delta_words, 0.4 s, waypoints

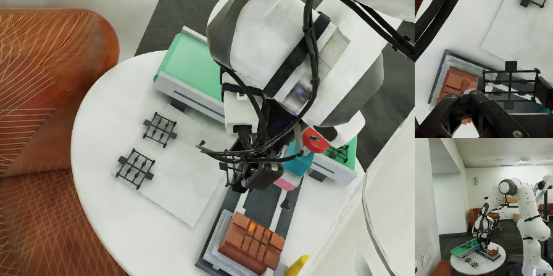R 300 577 505, -1 100 0, -4 0 100, 62. Camera 702, 30 69 66, 92 -40 0

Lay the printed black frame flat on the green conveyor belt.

R left 14 up 7 away 69 ccw 15 tipright 1 close 41
